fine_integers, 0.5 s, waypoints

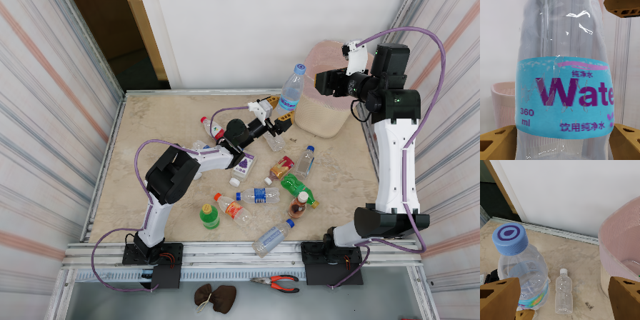R 388 -242 451, 81 40 -43, 38 -91 -14, 60. L 401 -144 309, 49 -80 34, -86 -51 4, 60. Camera -166 0 962, 49 0 -87, -1 -100 -1
38775,-24195,45111,-23872,-3637,-14446,6004,40095,-14372,30909,12749,-6798,17661,6036

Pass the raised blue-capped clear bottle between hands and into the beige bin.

35885,-21685,47978,-21766,-4944,-15429,6084,40093,-14363,30904,12749,-6797,17663,5630
